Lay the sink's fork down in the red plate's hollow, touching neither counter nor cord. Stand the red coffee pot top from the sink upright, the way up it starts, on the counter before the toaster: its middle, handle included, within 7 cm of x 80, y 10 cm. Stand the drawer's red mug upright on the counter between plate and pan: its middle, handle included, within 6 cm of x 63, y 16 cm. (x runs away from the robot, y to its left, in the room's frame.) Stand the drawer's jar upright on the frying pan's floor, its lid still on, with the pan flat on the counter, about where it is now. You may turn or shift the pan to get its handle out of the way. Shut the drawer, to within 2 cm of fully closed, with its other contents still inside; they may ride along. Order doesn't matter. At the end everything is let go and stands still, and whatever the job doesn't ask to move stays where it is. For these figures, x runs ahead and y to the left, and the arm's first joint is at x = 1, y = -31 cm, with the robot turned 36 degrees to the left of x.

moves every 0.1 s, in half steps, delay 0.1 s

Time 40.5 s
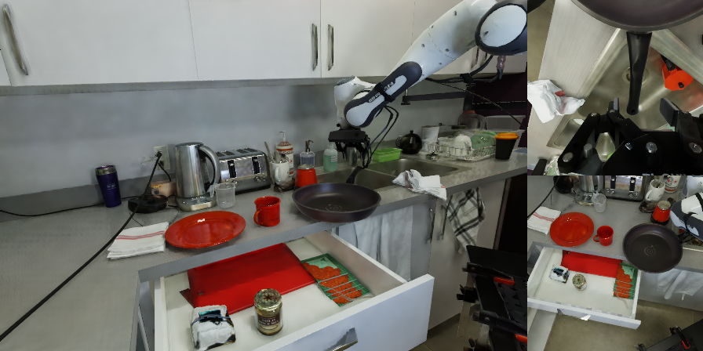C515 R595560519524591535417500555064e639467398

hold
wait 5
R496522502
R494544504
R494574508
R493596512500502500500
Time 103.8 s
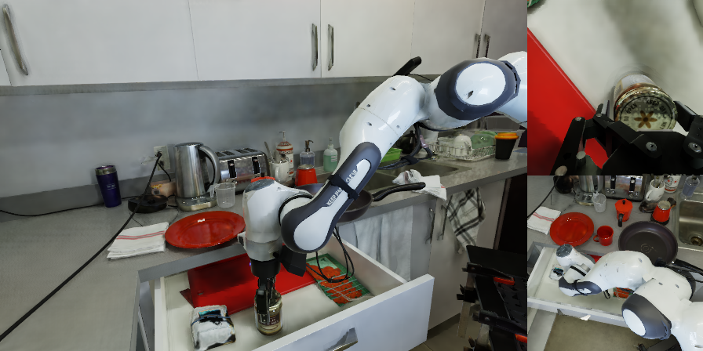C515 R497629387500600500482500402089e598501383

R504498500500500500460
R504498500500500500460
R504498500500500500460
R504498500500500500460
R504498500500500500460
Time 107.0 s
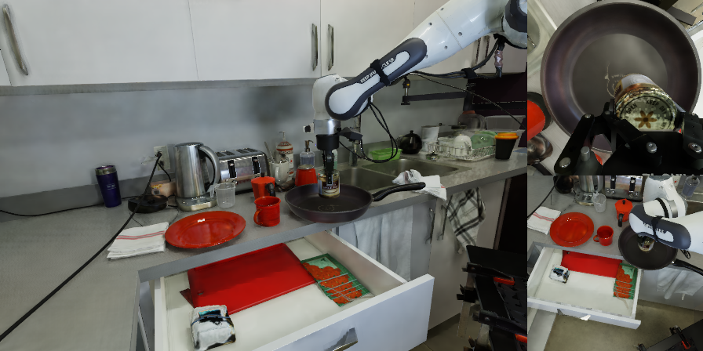C515 R555568465503600503484503401074e641463392

R488544541494490510490
R473552525496490510490
R469556515496492508490
R469546511496492508490
R471534511498492506490
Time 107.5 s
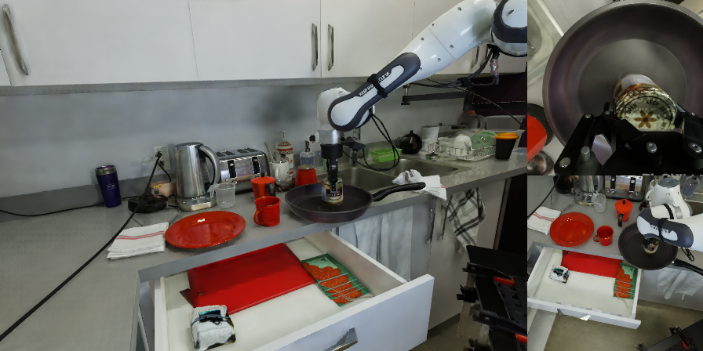C515 R559576470502600501485501401074e641466396

R473524513500492506490
R475518513500492506490
R477508513500492506490
R477502513500492504490
R477500513500492504490e486510505
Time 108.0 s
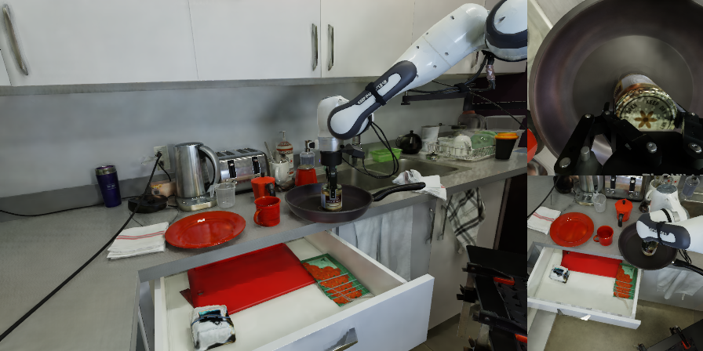C515 R558583470502600500485500401074e639468399

R477500513500492504490
R477500513500492504490
R476498509498492506490
R478500509498494506490
R480500507498496504490
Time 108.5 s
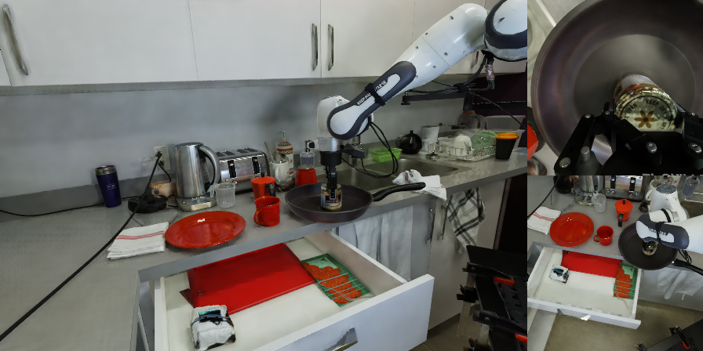C515 R558583471502600501487501401074e639468398

R484498505
R488498503
R494498500
hold
R504498498
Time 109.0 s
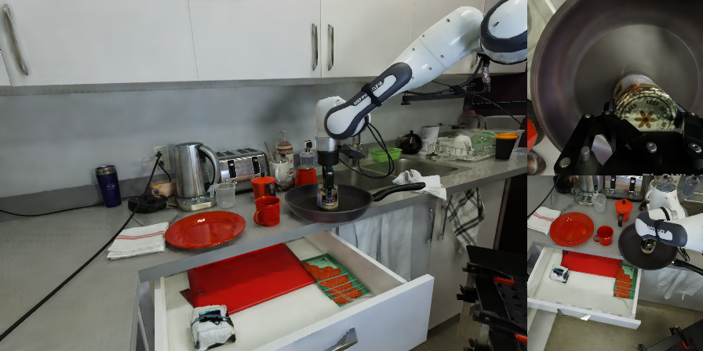C515 R555583472499600500489500401074e638469399

R504498496
R504498496
R504498496
R504498496
R504498496
R504498496
R504498498
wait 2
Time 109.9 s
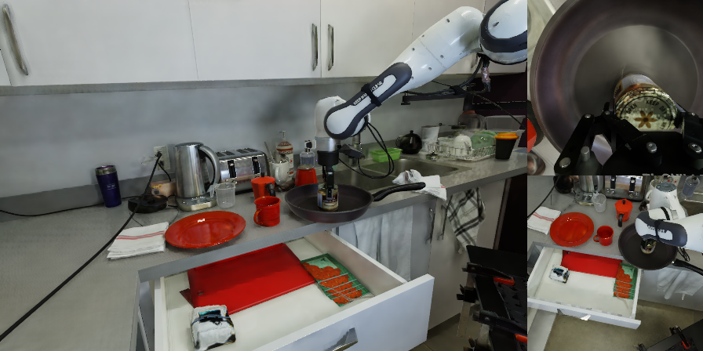C515 R555583472500600500489500401074e637469400

R502498498500500500516
R502498498500500500516
R502498498500500500516
R502500498500500500510
hold
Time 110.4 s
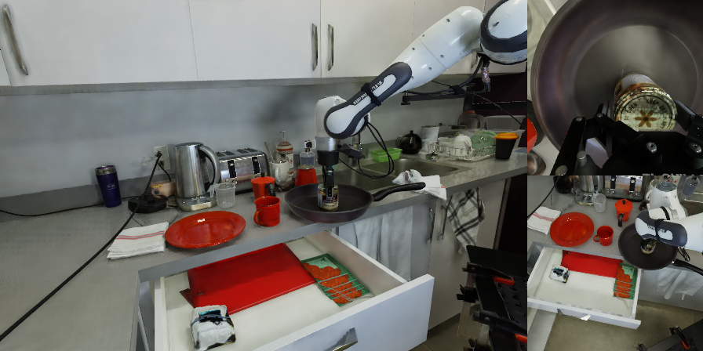C515 R555582472500600500489500401088e638469400

hold
R502502498
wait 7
R500478500
R500454500
R515418521502498502500
R526392543504492504500
R552410587506486506487
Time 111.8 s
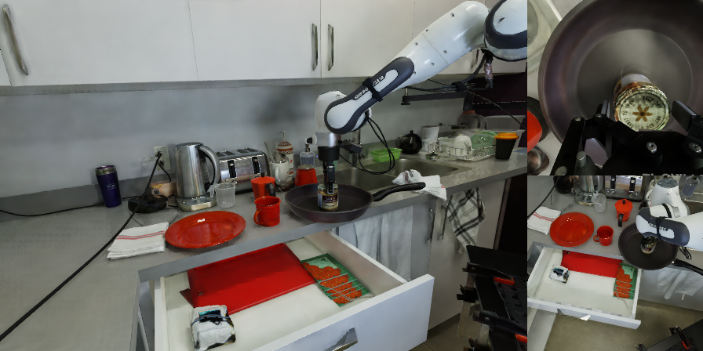C515 R556577472500600500489500401090e639467398

R572440620508480508487
R585482642510476510480
R587510650510474510490
R575536654513472513483
R561556657515472515491
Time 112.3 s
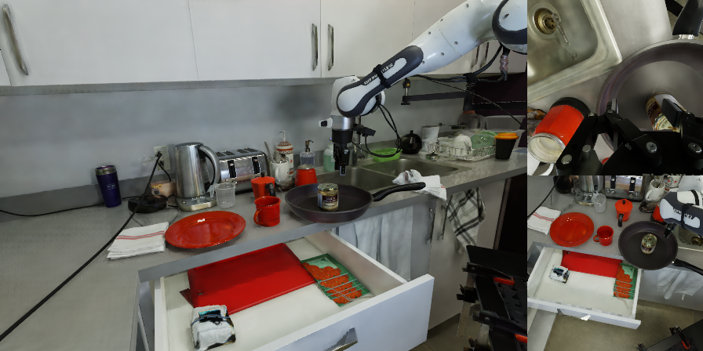C515 R573567493496600505502505400068e646466400

R549578652515472515483
R543594652515472513491
R539608648515472513485
R533616646515472513493
R529628640515476513487
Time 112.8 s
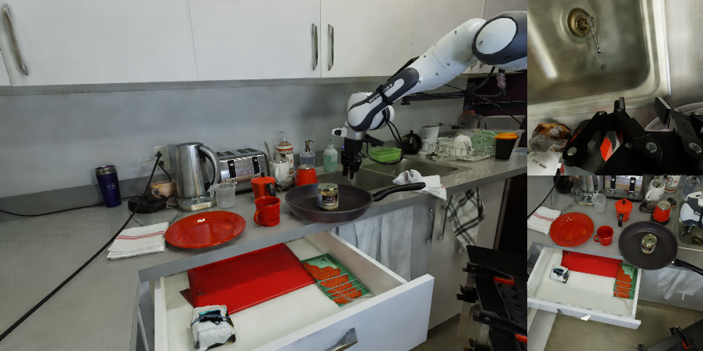C515 R587580517488599512518514403046e650475412

R524634635516478511494
R514638621514482511492
R509638611514486509500
R500624594512490507500
R494610580510494506500
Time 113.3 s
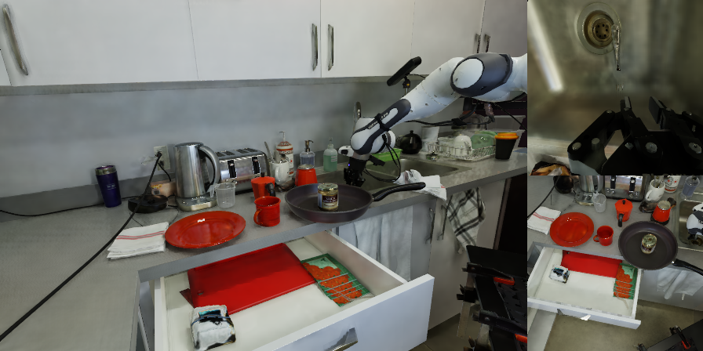C515 R594604534483597515529520406034e651492426

R491584566508496504500
R491564556508496502500
R492538546508498502500
R492522538508498502500
R493512530508498500500
